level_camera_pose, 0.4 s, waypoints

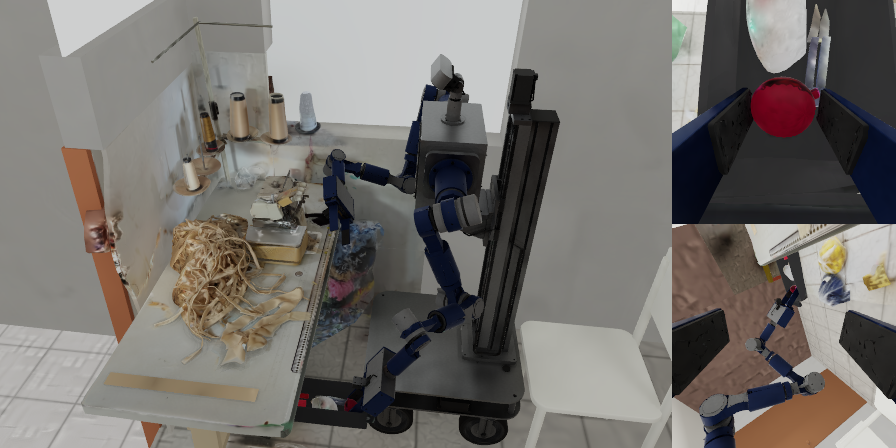R 13 1056 1488, 2 40 -92, 39 84 38, 85. L 44 1296 1031, -52 85 7, 13 0 99, 49. Camera 1232, 0 56 83, 100 0 0
R503764622502540408539584538085 L511824508448585507513500599049

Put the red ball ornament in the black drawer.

R503764622502540409539584538086 L511824508448585507513500599061
